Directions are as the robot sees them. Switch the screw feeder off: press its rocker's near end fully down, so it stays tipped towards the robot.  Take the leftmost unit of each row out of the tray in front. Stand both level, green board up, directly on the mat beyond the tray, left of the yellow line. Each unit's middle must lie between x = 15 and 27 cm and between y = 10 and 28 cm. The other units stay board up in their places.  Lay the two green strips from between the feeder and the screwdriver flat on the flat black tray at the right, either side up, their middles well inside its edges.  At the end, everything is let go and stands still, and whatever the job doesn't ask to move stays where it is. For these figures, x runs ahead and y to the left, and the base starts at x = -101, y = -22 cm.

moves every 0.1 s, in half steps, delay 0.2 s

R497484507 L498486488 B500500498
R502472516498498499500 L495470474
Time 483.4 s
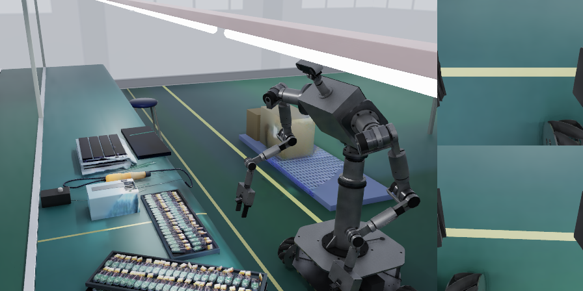C520 R532815825481598494463498593072e606709855 L623816627477597491465501594072e697704654 E500533

R495448528494498498500 L495450459
R493430540493498497500 L494434446e523482438
R488412551492496499500 L493420432e523478425
R484394561490496498500 L494408424500502500500
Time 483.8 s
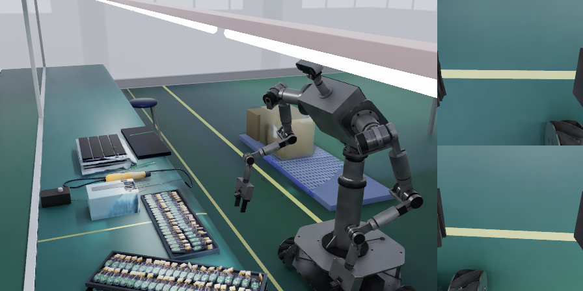C520 R530805828481598490462502593072e606707861 L621808621477597491464500593072e699702649 E500533

R481388563488496497500 L491404421
R480386565490496498500 L489402420500500500500
R480388567490498498500 L490404423
R477388568490498498500 L487406424
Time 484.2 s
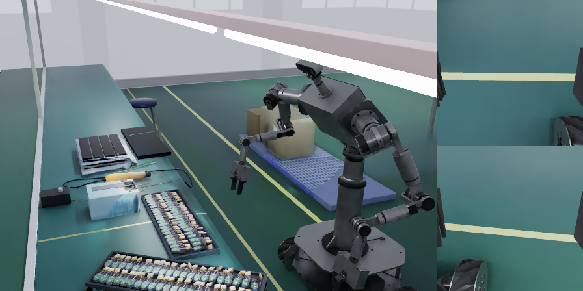C520 R524782839482596480460512591072e605699877 L620788606478597491464500593072e703697634 E500533

R479386567490496498500 L488404422500502500500
R479386567490498498500 L488402422
R478384560488498497500 L489402420
R475380550488496497500 L490402423498500499500
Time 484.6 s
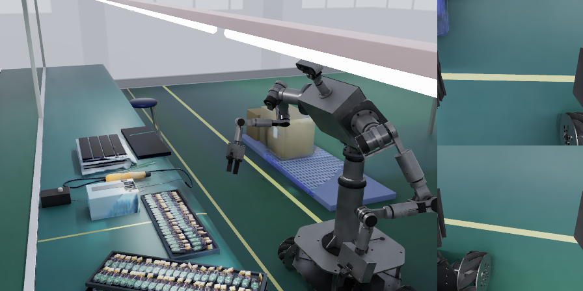C520 R519756852483594470458521588072e600689892 L619768590478597492463499593072e703691618 E500533

R472378532486498497500 L487402424
R468376515486498498500 L485400425
R469378485492498499500 L480396432500502500500
R470386462e425458532 L475396438
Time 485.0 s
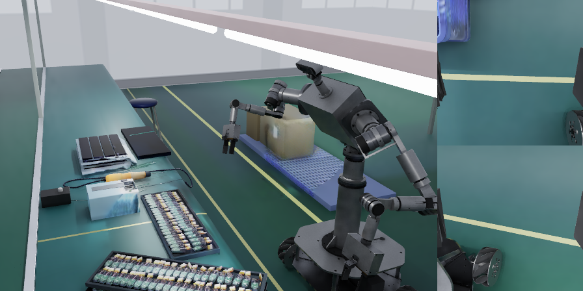C520 R513728859485590459455531584072e590680902 L617748574479597492462500592072e700682603 E500533

R470400436506500502500e410454526 L465390454
R471412415511502504500 L455388467500500500500
R475428400513500505500 L444388489501500498500
R477442390513500505500 L437390507499502497500
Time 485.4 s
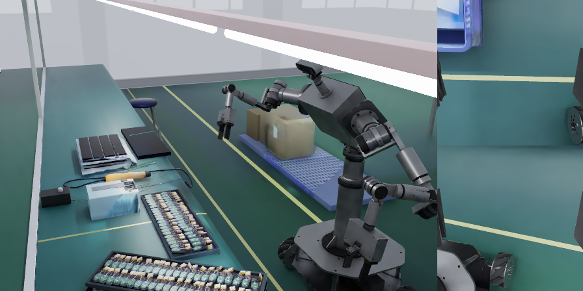C520 R506704849484589458456532584072e571670908 L613725562481598492462500593072e692670588 E500533

R480450382512500503500 L431400528500504496500
R479456380512500503500 L428408545501504496500
R479458384512500503500 L429422560501504496500
R480458382512500503500 L427430570500504496500
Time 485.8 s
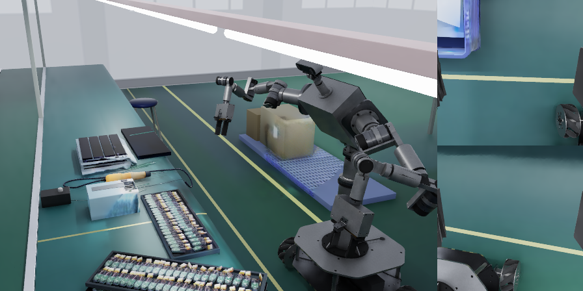C520 R501690823482592465457525587072e543652905 L599703566483598494462499592072e678653576 E500533

R480460382511502504500 L429440575500502496500
R479460380511500504500 L431444580500502494500
R476458381511500504500 L433444581500504494500
R477458379512502503500e454394357 L433448581499504493500
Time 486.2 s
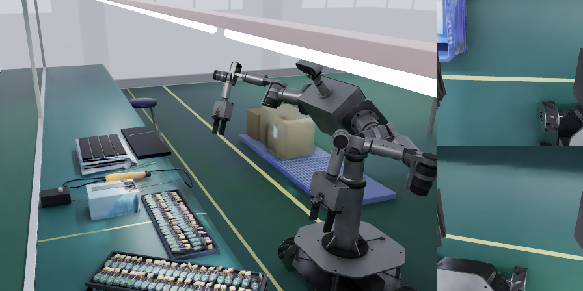C520 R497680796480593471457518588072e517624886 L583689581485599496462498592072e663625571 E500533

R477458379511502504500e472406355 L431448580498502495500
R474456382510502506500 L432450583500502496500
R477456379509502504500 L432452585500504496500
R475456380510502502500 L432454585500502496500e411430572
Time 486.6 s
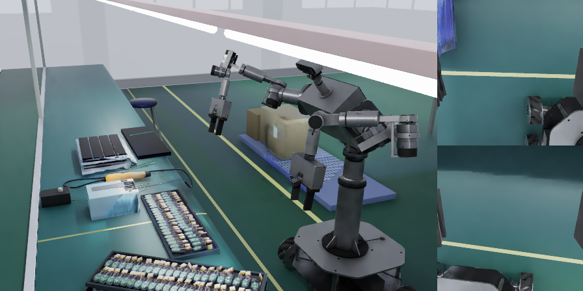C520 R493670768478595477458512590072e508604856 L569678599489599496462499592072e644596580 E500533

R478460383509502504500 L442460574500502496500
R476464393509504504500 L452468561
R478470416507504503500 L464476546501504498500
R481476434504504501500 L480486529
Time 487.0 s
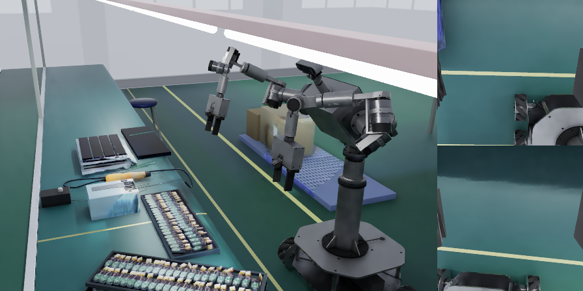C520 R490660743476596484459505591072e509597826 L555668615491600497462499593072e628583592 E500533

R487486458 L490496515
R489494478504502501500 L497500507
R491498494 L500500504
R495502502 L500502504
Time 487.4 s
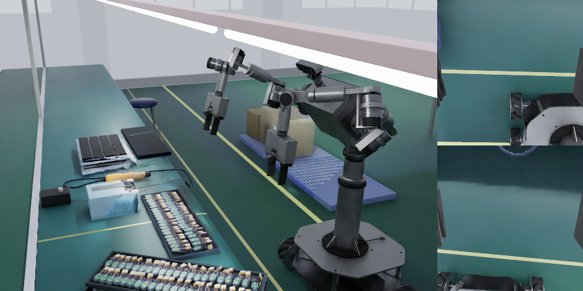C520 R488655729476596486459503591072e515596808 L551665619492600497462499592072e623580597 E500533

R491504507 L500502504
R491502507 L500500504
R493502508
R493502508
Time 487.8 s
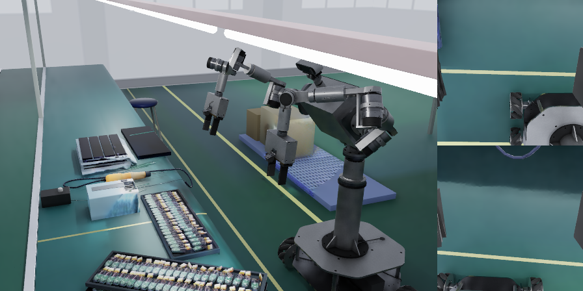C520 R488655728475596487459502591072e516596805 L552665619492600498462499593072e623580597 E500533

R494502504
R497502503
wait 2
B505502500
B510503500
B514504500
B517505500
B518505500
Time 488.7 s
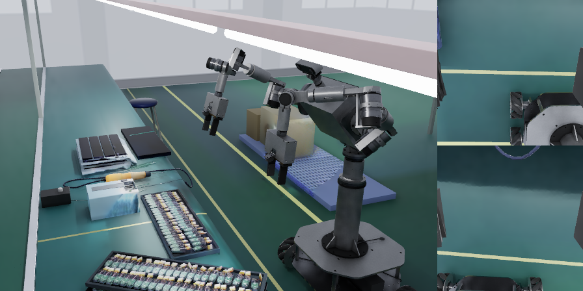C520 R487655727475596487459501591072e515596805 L551665619492600498462499593072e622580596 E500533

B518506500
B518506500
B518506500
B518506500
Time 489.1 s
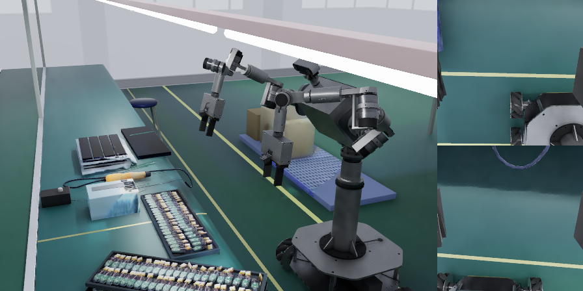C520 R483655724475596487459501591072e512596802 L547665616492600498462499593072e618580594 E500533

B518505500
B519505500
B519505500
B519505500
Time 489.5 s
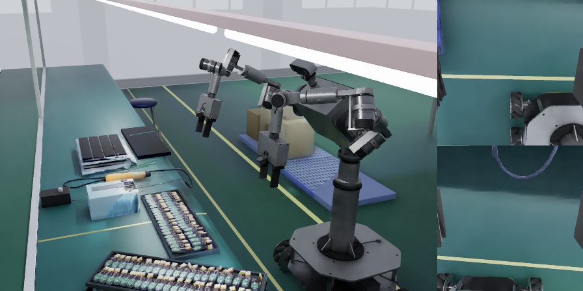C520 R479655721475596487459501591072e508596799 L543665613492600498462499593072e614580591 E500533

B518506500
B518506500
B518506500
B518505500
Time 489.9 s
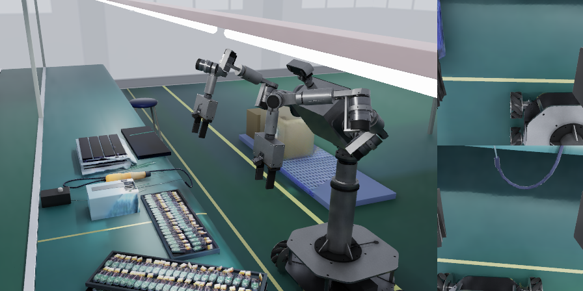C520 R475655718475596487459501591072e504596796 L539665610492600498462499593072e610580588 E500533

B518505500
B518505500
B518506500
B518506500
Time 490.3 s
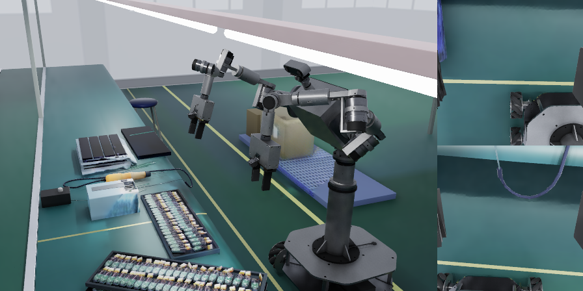C520 R471655715475596487459501591072e500596793 L535665607492600498462499593072e606580585 E500533

B518506500
B519505500
B519505500
B519505500
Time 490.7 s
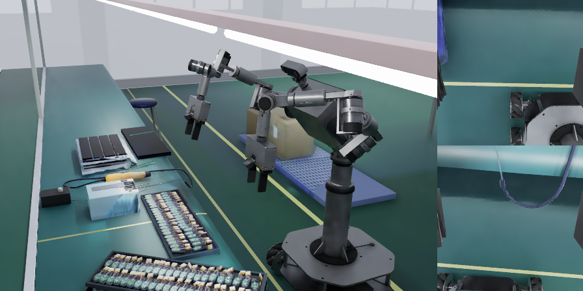C520 R467655712475596487459501591072e496596790 L531665604492600498462499593072e602580581 E500533

B518506500
B518506500
B518506500
B518505500
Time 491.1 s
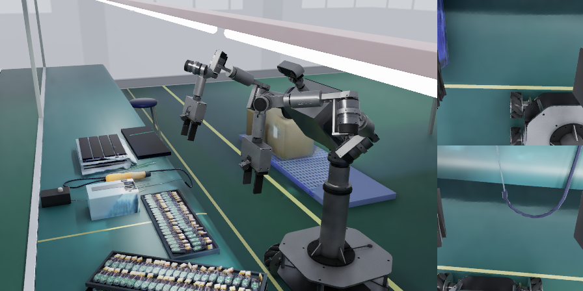C520 R463655709475596487459501591072e492596787 L527665601492600498462499593072e598580578 E500533

B518505500
B518505500
B518506500
B518506500
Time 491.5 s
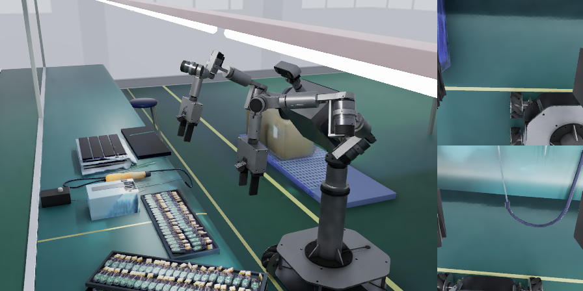C520 R459655706475596487459501591072e488596784 L523665598492600498462499593072e595580575 E500533

B518506500
B519505500
B519505500
B519505500
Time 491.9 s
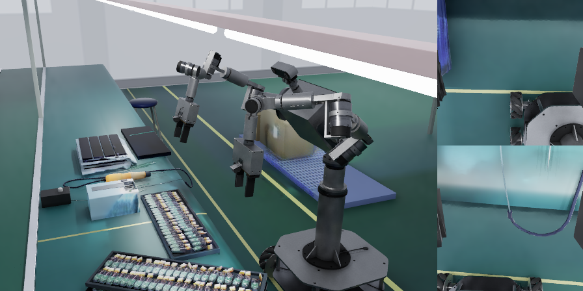C520 R456655703475596487459501591072e484596781 L520665595492600498462499593072e591580572 E500533

B518506500
B518506500
B518506500
B518505500
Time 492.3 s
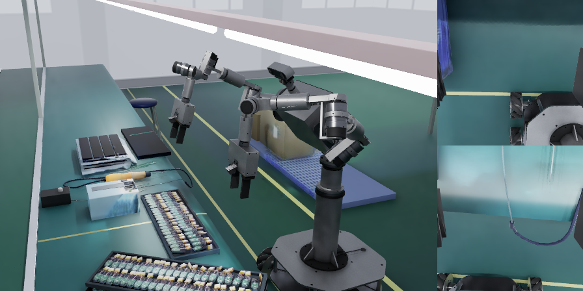C520 R451655700475596487459501591072e480596778 L515665592492600498462499593072e587580569 E500533

B518505500
B518505500
B518506500
B518506500
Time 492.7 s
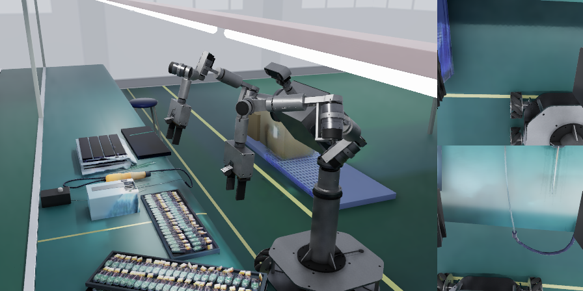C520 R448655697475596487459501591072e476596775 L512665589492600498462499593072e583580566 E500533

B518506500
B518505500
B518505500
B519505500
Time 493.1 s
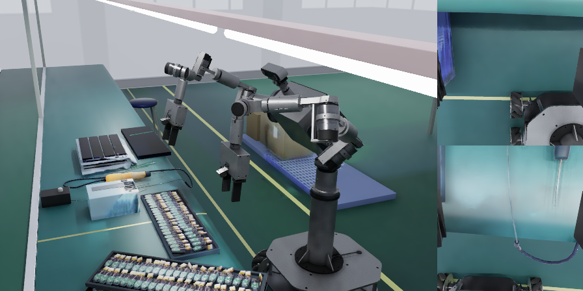C520 R444655694475596487459501591072e472596772 L508665586492600498462499593072e579580563 E500533

B519506500
B519506500
B518506500
B518505500
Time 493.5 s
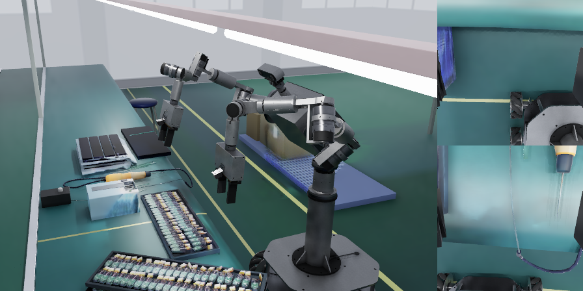C520 R440655691475596487459501591072e468596769 L504665583492600498462499593072e575580560 E500533

B518505500
B518505500
B518506500
B518506500
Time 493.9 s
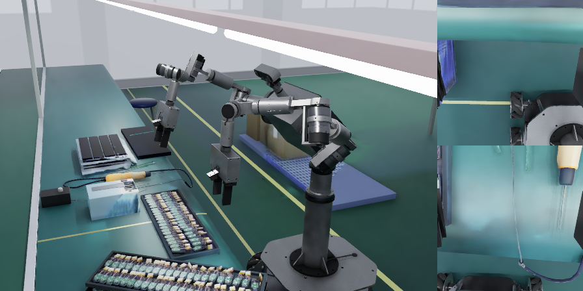C520 R436655688475596487459501591072e465596766 L500665580492600498462499593072e571580557 E500533

B518506500
B518505501
B518505500
B519505500
